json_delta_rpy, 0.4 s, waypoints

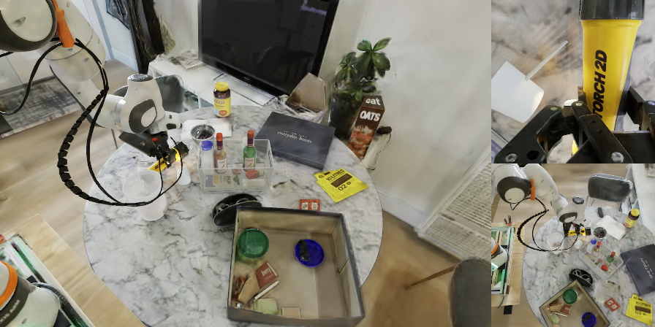R 535 191 39, 1 0 -100, -3 100 0, 42. Camera 133 -465 742, 59 41 -70, 59 -81 3

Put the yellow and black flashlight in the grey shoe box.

{"arm": {"position": {"x": -15.3, "y": 6.0, "z": 117.9}, "rotation": {"roll": 0.2, "pitch": 0.3, "yaw": -1.0}, "grip": 0.02}}
